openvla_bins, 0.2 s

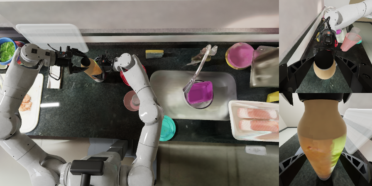R -280 -149 1032, -90 7 43, 1 -98 18, 83. L -295 -169 915, 74 -1 67, 16 97 -16, 71. Camera 1173, -1 -17 -98

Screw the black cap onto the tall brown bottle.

128 128 128 128 128 128 193 128 128 128 128 128 128 203
